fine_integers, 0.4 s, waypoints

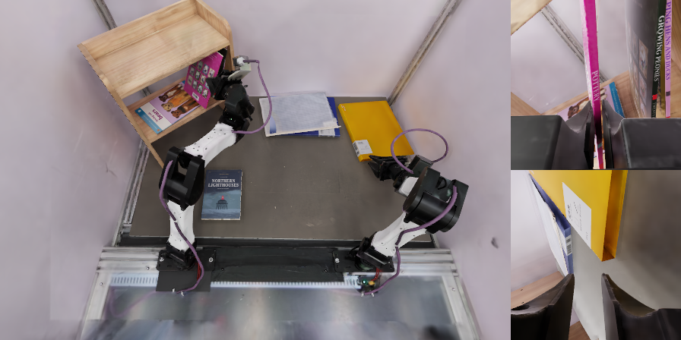R 379 -403 52, 85 13 -52, -51 -7 -86, 26. L 534 216 330, 81 57 15, 55 -65 -52, 5. Camera -153 45 938, 48 2 -88, 1 -100 -2
37874,-40316,5206,-16811,14627,-8184,2581,53378,21574,33012,-16354,-462,-15894,509

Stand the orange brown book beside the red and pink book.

37891,-40300,5174,-16873,14570,-8191,2596,58987,20625,32412,-16645,-1421,-17010,0
